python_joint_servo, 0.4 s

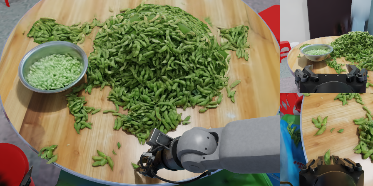R joints 47 56 -103 110 100 -23 6, 451 9 11, 24 45 -86, 89 -46 0, 24. L joints 109 -51 -72 -135 -53 23 13, 418 322 189, 93 -27 -25, -28 -96 -1, 88. Camera 113 39 885, 58 -6 -81, -10 -99 0
right.servo_j([0.827, 0.983, -1.806, 1.919, 1.741, -0.407, 0.104])
right.gripper.move(0.024)
left.servo_j([1.911, -0.894, -1.263, -2.359, -0.920, 0.409, 0.230])
left.gripper.move(0.088)

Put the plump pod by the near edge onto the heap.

right.servo_j([0.828, 0.984, -1.805, 1.918, 1.742, -0.412, 0.103])
right.gripper.move(0.020)
